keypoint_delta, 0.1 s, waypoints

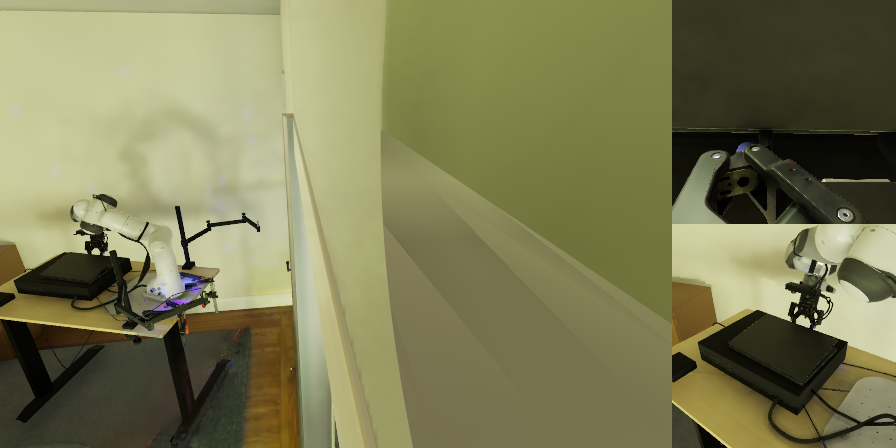R -1515 1128 1993, -5 90 -43, -99 2 17, 75. Camera 1154, 0 41 91, 100 0 0

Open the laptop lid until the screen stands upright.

R493462483501502502492499505
